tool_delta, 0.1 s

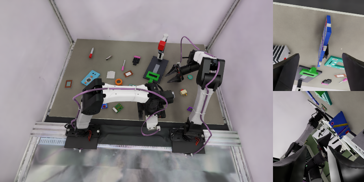R 213 746 512, -89 44 -13, 43 71 -56, 41. L 91 774 316, 7 100 -2, -99 7 -10, 87. Camera 869, 1 87 49, 100 -2 0

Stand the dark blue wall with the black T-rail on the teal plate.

R496493496504500502499 L506512494494498509501
